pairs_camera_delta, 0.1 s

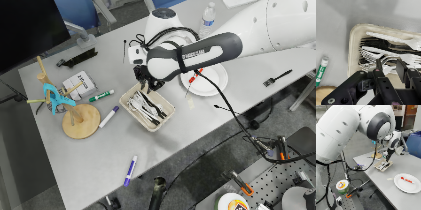R -50 -68 848, -19 56 81, 81 55 -19, 30. Camera 827, 0 -45 -89

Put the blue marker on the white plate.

position x=-42 y=+15 z=-3 rotation rx=-2.6 ry=-2.3 rz=+1.6 grip=+1
